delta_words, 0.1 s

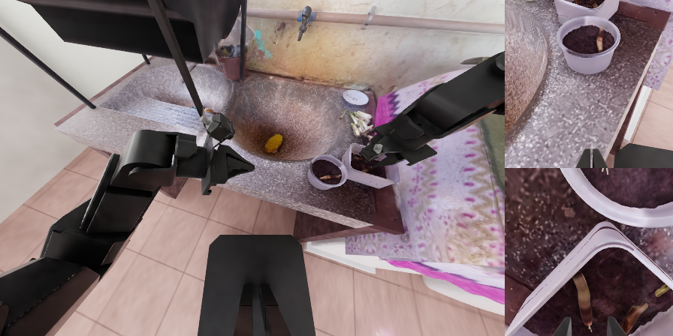R 323 317 201, 1 100 0, -36 0 93, 20. L -6 259 150, 87 47 16, 17 1 -99, 1. Base. Camera 398, 0 87 50, 100 0 0

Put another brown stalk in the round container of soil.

R right 5 down 2 away 2 ccw 1 open 1 L right 0 open 1 B500500500
